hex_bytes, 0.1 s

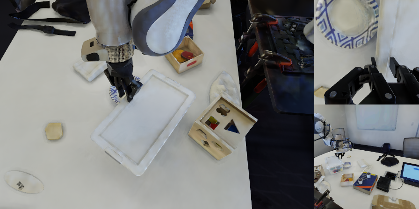R -110 511 294, -2 98 -20, 81 -9 -57, 32. Camera 647, -1 89 45, 100 1 0

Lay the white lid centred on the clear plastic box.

7F280F7A38008008008FB
